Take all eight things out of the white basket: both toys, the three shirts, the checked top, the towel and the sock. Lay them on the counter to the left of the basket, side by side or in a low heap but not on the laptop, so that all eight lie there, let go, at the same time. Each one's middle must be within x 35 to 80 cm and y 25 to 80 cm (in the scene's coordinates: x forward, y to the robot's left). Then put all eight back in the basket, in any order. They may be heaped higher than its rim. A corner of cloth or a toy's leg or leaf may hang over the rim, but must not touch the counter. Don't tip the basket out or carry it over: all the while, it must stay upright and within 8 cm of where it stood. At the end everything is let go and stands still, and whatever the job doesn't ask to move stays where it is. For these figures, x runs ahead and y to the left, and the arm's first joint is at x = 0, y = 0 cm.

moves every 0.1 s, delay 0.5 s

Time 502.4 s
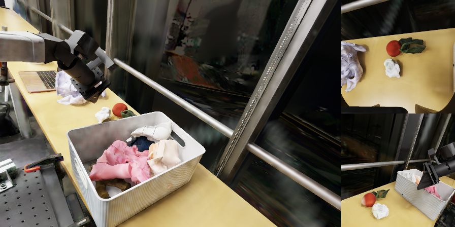C529 R442587406522568570576533444060

R498536520497492486500
R501533517497493487500
R503526514498495489500
R506515509500498491500
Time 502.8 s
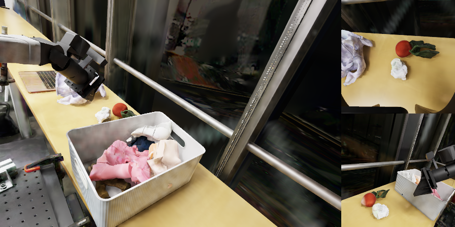C529 R436590412521565573586524455060

R505511507500498492500
R505510506500499493500
R504512506499499494500
R502515505498499494500
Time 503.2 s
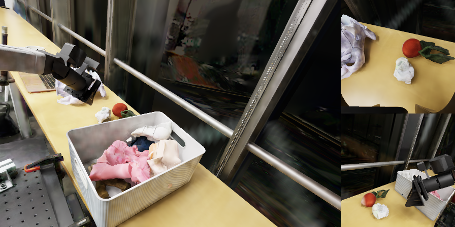C529 R432602420519565574593512465060

R502514504498499495500
R503511503499500495500
R503509503499500495500
R503509503499500495500
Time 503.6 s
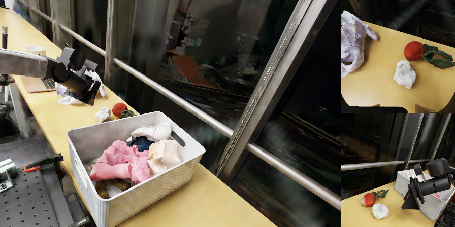C529 R432604422520563575595508469060

R503509501499500496500
R504509500498501497500
R504506498498502497500
R504505498498502498500
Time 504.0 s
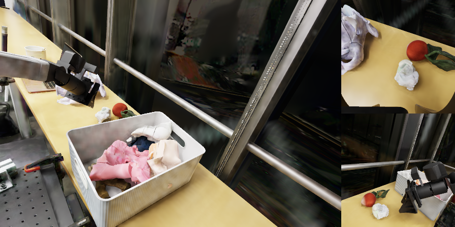C529 R431607424519563575596505471060

R504504498499502498500
R504504498
R504503498
R502504498
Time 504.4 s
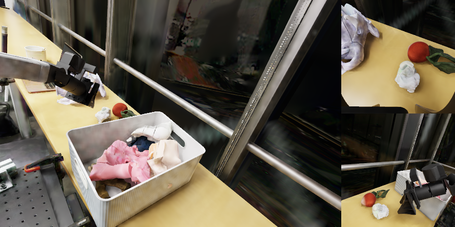C529 R431608426519562576596503473060

R501504498
R500504498
R500502498
R499501499
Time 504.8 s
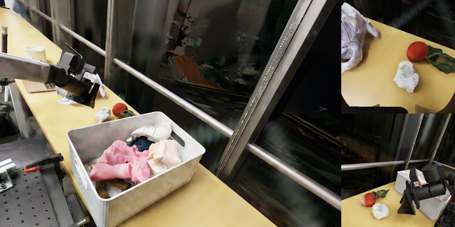C529 R432609426521562575596502472060

hold
hold
R500498501
hold
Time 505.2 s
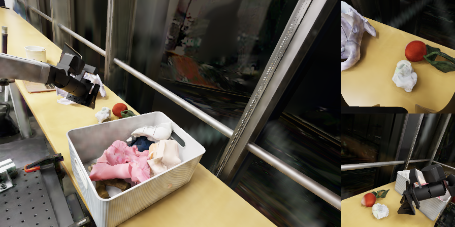C529 R432609425522563575596501471060

R500498501
hold
hold
hold
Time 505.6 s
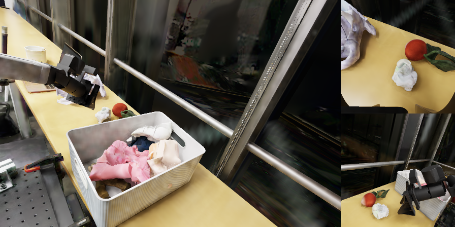C529 R432610425522563574596501471060

R507504511503498499505
R514510522505495499505
R521516532508493498508
R524516537510491498500
R522508527509493498500
R523503529510493498500
R522500533512492498500
R518496531511493498500
R514506525509494499505
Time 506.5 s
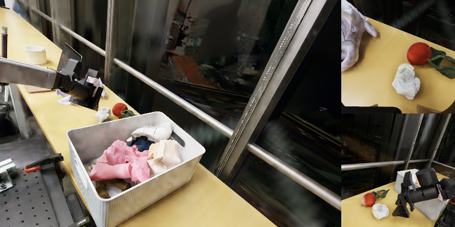C529 R434616431520561577597500475068

R511513519506495499505
R511514519505495499500
R509509513504497500500
R508506509503498500500
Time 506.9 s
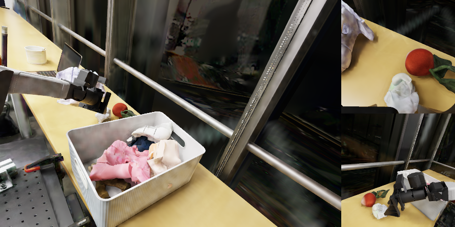C529 R441622441515553583598500482070

R508503507503499500500
R509501509504499500500
R508502507503499500500
R507504505
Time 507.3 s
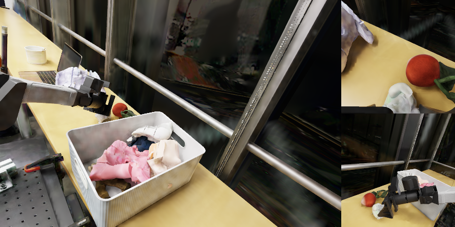C529 R443628446513551585599500485075

R507504504
R507504505
R507504504
R506503503
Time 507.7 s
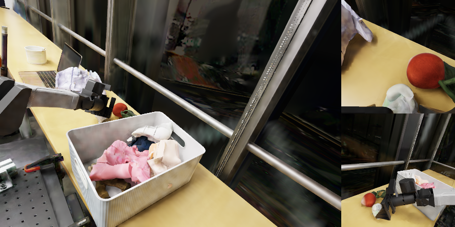C529 R443631448512550586599500486075

R505500502
R506497502
R506494503503500500492
R506494503503500500492
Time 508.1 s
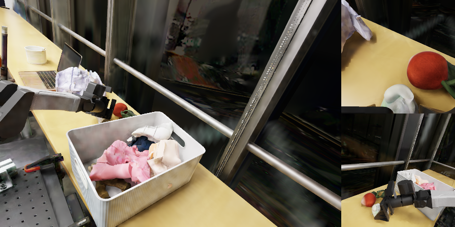C529 R444634449512550586599501486075

R505495502502499500483
R505496501502500500483
R505498500501500500483
R503500499500500500483
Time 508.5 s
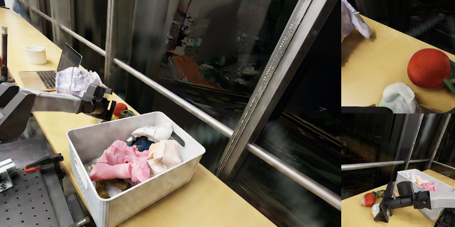C529 R444636449512551585599501486068

R501500500500500500483
R499500501500500500483
R498500501500499500483
R498500501500499500492
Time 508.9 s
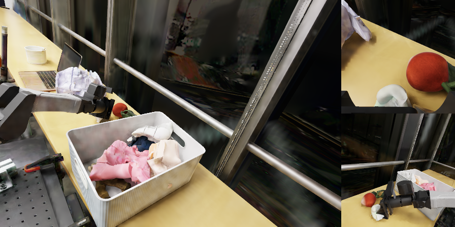C529 R445634450511549587599501487051

R498500500500500500492
R498500500500500500492
hold
hold
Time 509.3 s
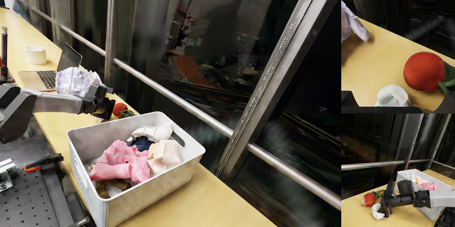C529 R446635450512549587599501486046

hold
R499491495
R497482490
R495467484
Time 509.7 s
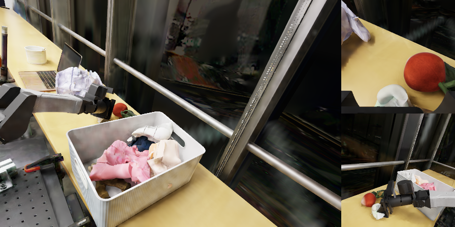C529 R446634450511548587599501487046

R492452479
R493434476
R495419474502502499490
R498429482503502498490
R503429478502504499490
R507438469498506500490
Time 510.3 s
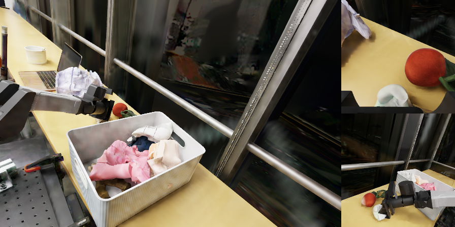C529 R444634446511551585599502487046

R511444457493509502490
R516442451492512502490
R522440447492515502490
R526440445493517502490
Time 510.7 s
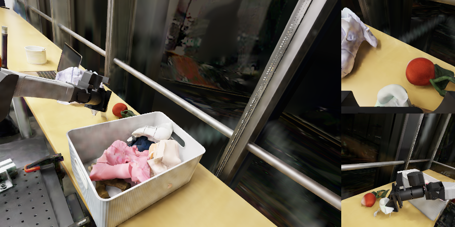C529 R442614442512547587599500487046

R528448448494517502490
R529456452495516502490
R527463455496515502490
R528471457496515503490
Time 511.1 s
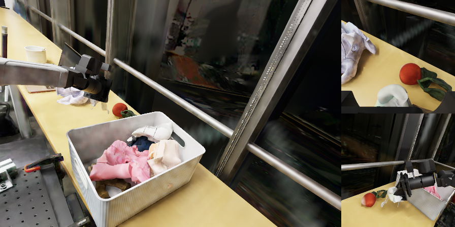C529 R446600432517552584598500480046

R530474457497516502490
R530474459498515502490
R532474460499516501490
R533473461500515500490
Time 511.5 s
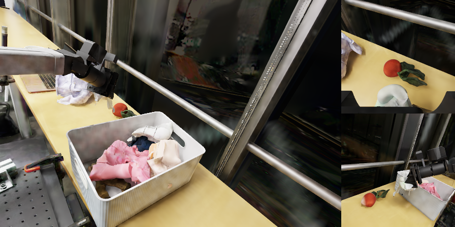C529 R456590420528556578594500466046

R533472463501515499490
R533474463501515499490
R533475463501515499490
R532476465501515500490
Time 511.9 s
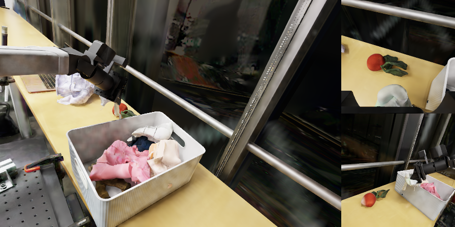C529 R466590409535562570589501455046

R532485467500515500490
R532495470500514501490
R530509472498513502490
R527524478497512503490
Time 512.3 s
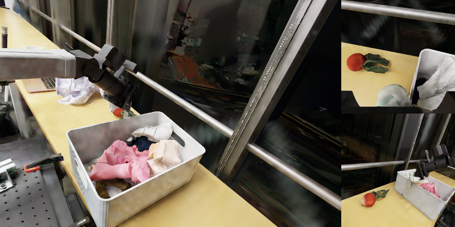C529 R478590400544563564582500443046

R525535484497511504490
R520536489497509504490
R516536493498508503490
R513532494498507503490
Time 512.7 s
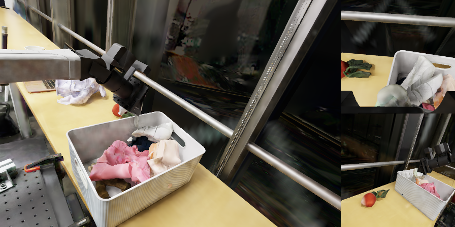C529 R488587391552562559575500434045

R511531494498506503490
R507530492496505504490
R505533489495505505490
R503535487494505506490
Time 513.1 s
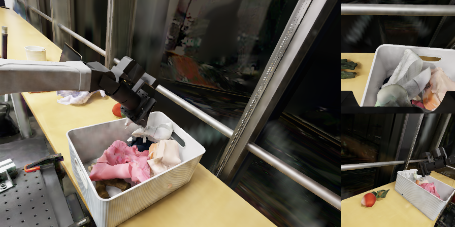C529 R494595388554564554571500429045

R503538486494506507490
R502539485493506507490
R501541484492506508490
R500543483492505508490
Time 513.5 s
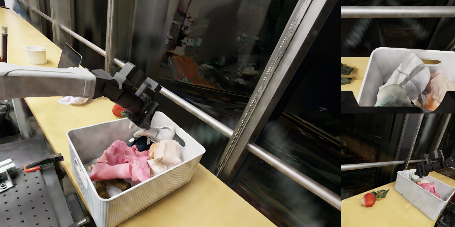C529 R498597390556561555569501428045

R500545482491506509490
R499547482491506509490
R498546481490505510490
R497546480490505510490
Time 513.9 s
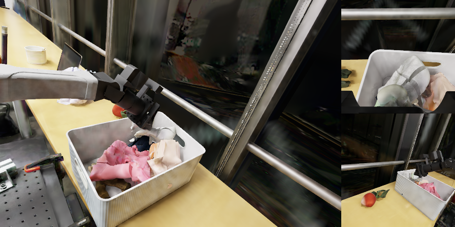C529 R500598391558560556569501428045

R496545479489505510490
R495545479489505510490
R494544479489505510490
R494544479489505510490
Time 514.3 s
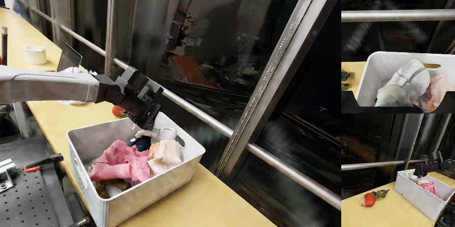C529 R501599392559558557568502427045

R494543480489505510490
R493541481489504510490
R491539483490502510490
R489537483489501510490
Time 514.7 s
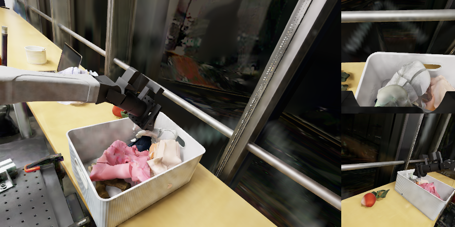C529 R501599392559558556568502427045

R488537484489501510490
R488537484489501510490
R488536484489501510490
R488536484489501510490
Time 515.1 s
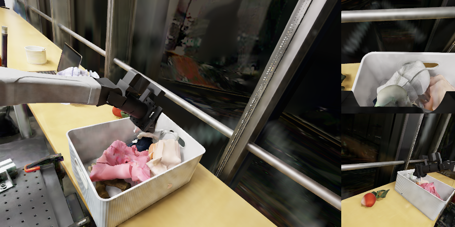C529 R503600391560558555566502425045

R487536485489501510490
R488536485489501509490
R487536485489501509490
R487536485489501510490
R487536485489501510490
R500500500500500500490
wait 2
R499502499
R498502499
R498502499
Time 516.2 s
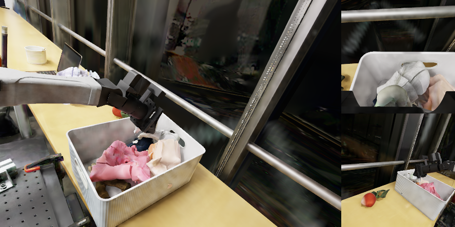C529 R503601391561558554565503424045

R498502499
R498502499
R498502499
R491501494498499502490
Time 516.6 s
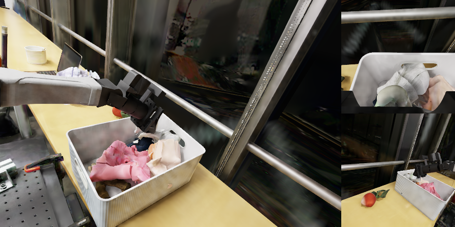C529 R503601391561557555565503424045

R483500489496498503490
R474501484494496504490
R468501480492495506490
R472500484493495505490
R474505487492495506490
R476508490492495507490
R475511490492495507490
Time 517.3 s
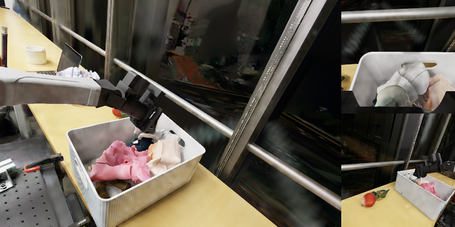C529 R502601390561558554565503424045

R476511490492495507490
R477513490492495507490
R478516491492495508490
R477518491491495509490
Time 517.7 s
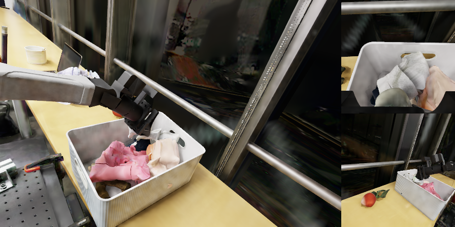C529 R499602386559561553566501425044

R476521491491495509490
R477522491491495509490
R477524490491496509490
R477523490491496509490
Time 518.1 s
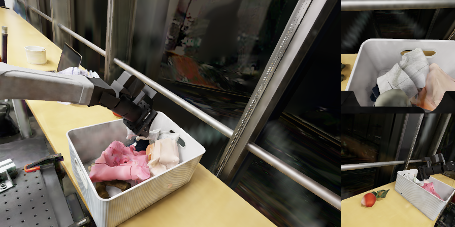C529 R498602385558562552566501425044

R477523490491496509490
R478522490491496509490
R481519492492496508483
R482517493493496507492
R482516494493496507483
